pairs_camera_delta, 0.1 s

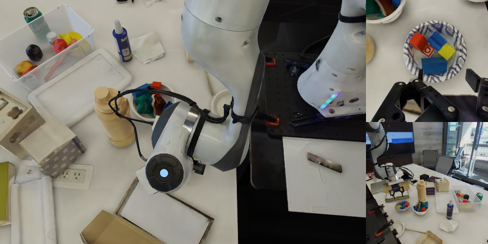R -6 109 867, 8 6 100, 96 26 -9, 74. Camera 921, 0 -46 -89

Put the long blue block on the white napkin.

position x=-13 y=+4 z=+4 rotation rx=-0.1 ry=-1.4 rz=-1.4
